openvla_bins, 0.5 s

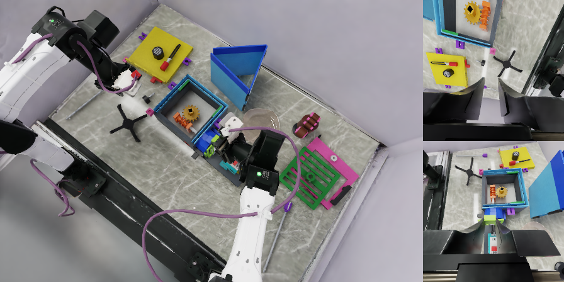R 18 -1 712, -70 -46 55, 66 -72 23, 26. L -271 -161 723, 39 41 83, -47 86 -21, 34. Camera 883, 0 -25 -97

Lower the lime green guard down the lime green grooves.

129 128 132 129 129 129 32 128 128 128 128 128 128 102
